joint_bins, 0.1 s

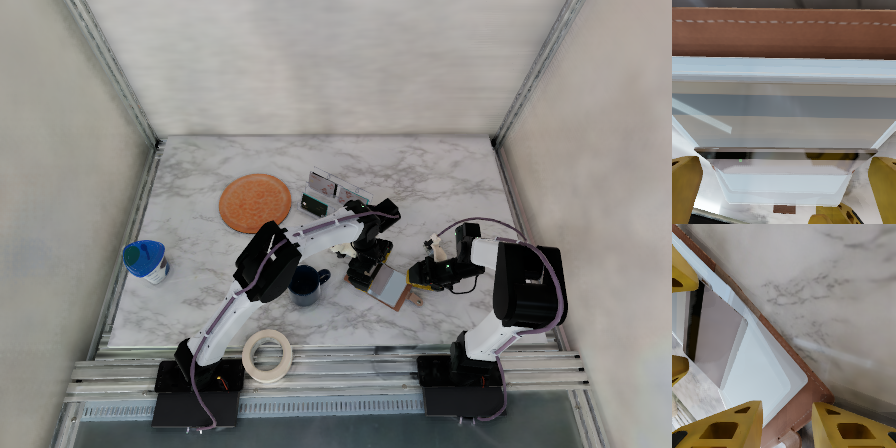R joints -6 94 37 -34 -42 -6, 228 -218 20, 7 66 -74, -1 -75 -67, 24. L joints -53 138 114 -59 18 -112, 251 -120 25, -19 -27 -94, 84 -54 -1, 84. Camera -160 16 970, 51 -3 -86, -2 -100 2

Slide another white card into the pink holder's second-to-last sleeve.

128 128 128 128 128 128 66 127 128 129 128 128 128 215
